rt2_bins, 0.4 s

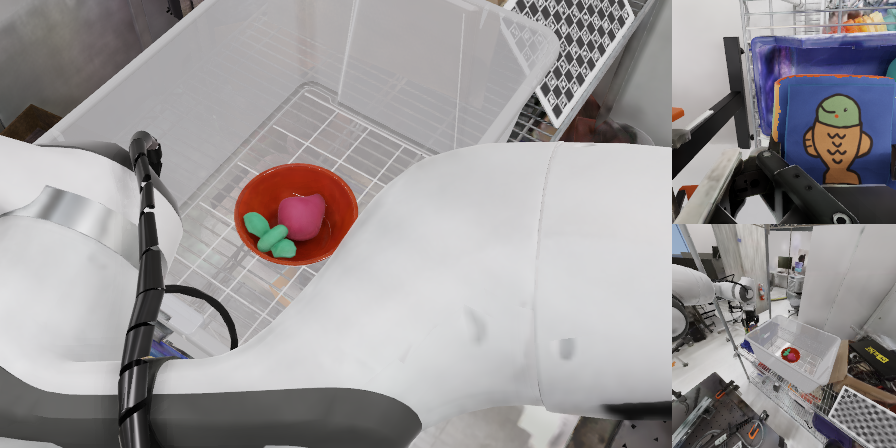R 667 305 206, -17 -7 -98, 99 1 -17, 71. Camera 385 388 840, 34 -45 -83, -80 -60 0

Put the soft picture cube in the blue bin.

0 128 128 86 128 128 128 165
